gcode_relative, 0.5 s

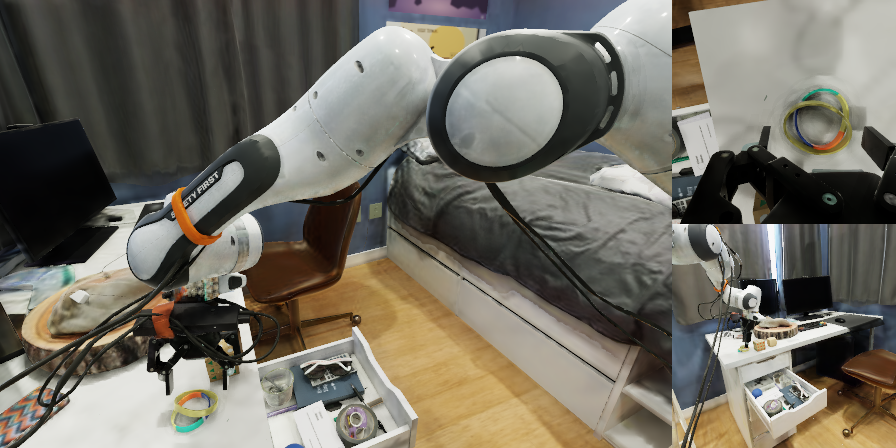R 489 515 39, -27 16 -95, 28 96 8, 88. Camera 11 466 524, 83 -39 -39, -43 -90 -2

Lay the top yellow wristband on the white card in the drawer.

G91 G1 X-2.4 Y2.3 Z-11.9 A-0.1 B-0.1 C0.2 S88.0
